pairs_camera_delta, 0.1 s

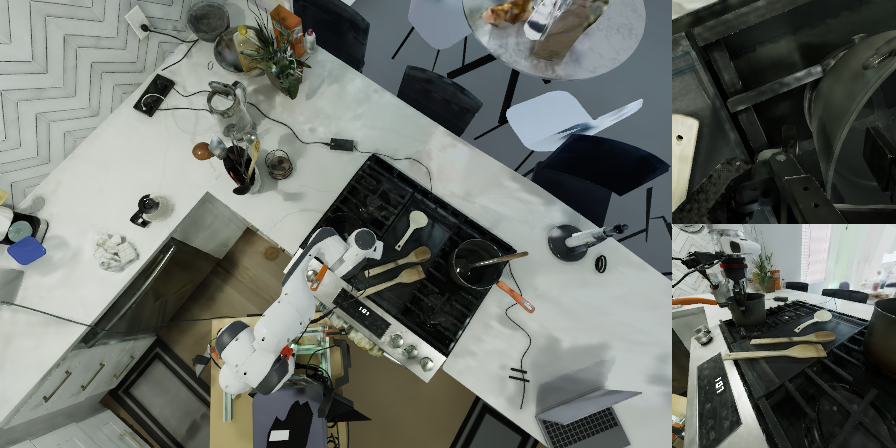R 63 111 1394, -8 19 98, -52 -85 12, 43. Camera 1491, 0 -24 -97

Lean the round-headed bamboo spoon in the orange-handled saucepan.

position x=+6 y=-3 z=-7 rotation rx=+0.8 ry=+0.4 rz=+0.3 grip=-1
